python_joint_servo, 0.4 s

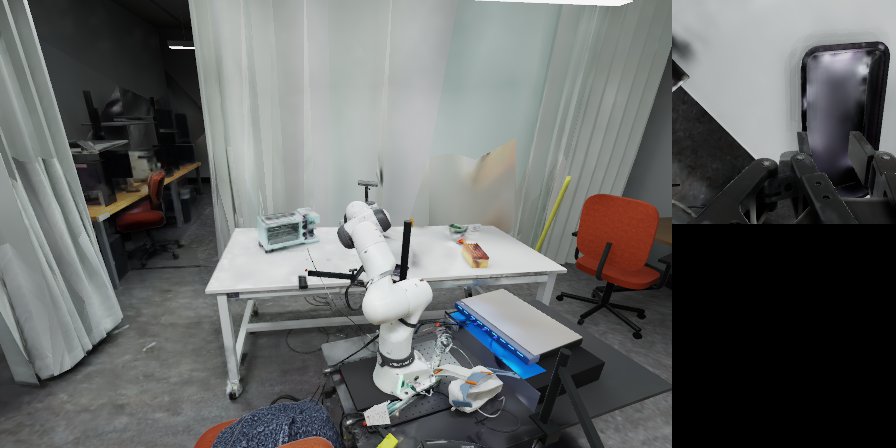R joints -78 50 -40 -80 27 133 108, 265 745 140, 23 18 -96, 70 65 29, 35. Camera -458 -783 926, 28 90 -34, 95 -30 0
arm.servo_j([-1.359, 0.880, -0.703, -1.394, 0.467, 2.327, 1.887])
arm.gripper.move(0.035)

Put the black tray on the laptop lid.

arm.servo_j([-1.426, 0.940, -0.659, -1.372, 0.524, 2.341, 1.878])
arm.gripper.move(0.034)
